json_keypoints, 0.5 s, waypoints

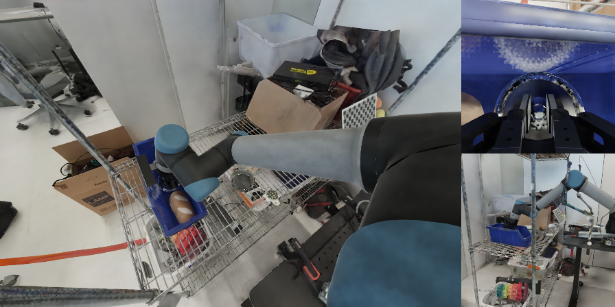R 803 338 55, 33 20 -92, 94 -3 33, 16. Camera 402 322 597, 53 -36 -76, -54 -84 2
{"arm": {"points": [762.9, 314.3, 166.1, 786.1, 338.5, 49.5, 819.7, 337.5, 61.4]}}

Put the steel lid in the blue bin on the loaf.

{"arm": {"points": [762.5, 315.0, 165.7, 778.2, 339.4, 46.4, 826.9, 337.9, 63.8]}}
